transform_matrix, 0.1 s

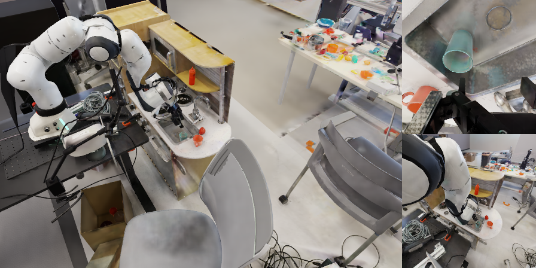R 591 -171 43, 31 -31 -90, 55 83 -10, 73. Camera 96 -1190 1118, 36 59 -72, 85 -53 0
matrix: -0.777 0.548 0.309 0.591 0.462 0.831 -0.310 -0.171 -0.427 -0.098 -0.899 0.043; gripper: 0.073

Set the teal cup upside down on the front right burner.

matrix: -0.478 0.854 0.207 0.575 0.722 0.516 -0.461 -0.174 -0.500 -0.071 -0.863 0.032
